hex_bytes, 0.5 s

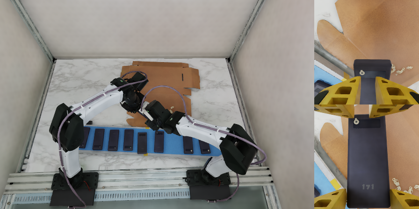R 10 870 428, -29 80 53, 61 -27 75, 45. L -64 856 476, 18 96 20, 62 -27 74, 15. Camera 977, 3 87 50, 100 -4 0

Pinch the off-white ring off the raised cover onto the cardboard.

800800800800800800FFF8027FF800800800800D82
